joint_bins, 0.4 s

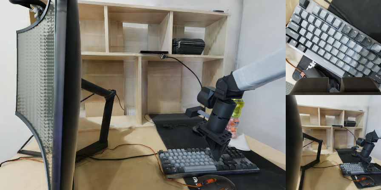R joints 12 100 72 -47 -6 -14, 323 76 86, 22 15 -96, 46 -89 -3, 0. Camera -59 396 369, 97 -16 -16, -16 -99 1

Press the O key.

124 140 143 118 139 168 0
